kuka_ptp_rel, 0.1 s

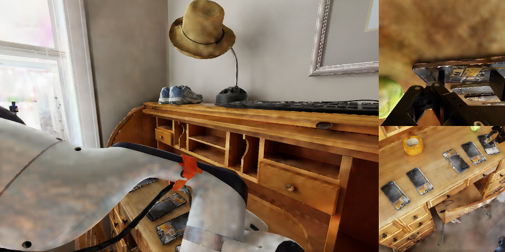R joints -66 77 29 -53 19 111 -115, 587 -460 191, 47 56 -68, -76 64 0, 58. Camera 232 -642 638, 78 60 -19, 61 -79 0

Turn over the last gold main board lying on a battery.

GRIP(53.4)
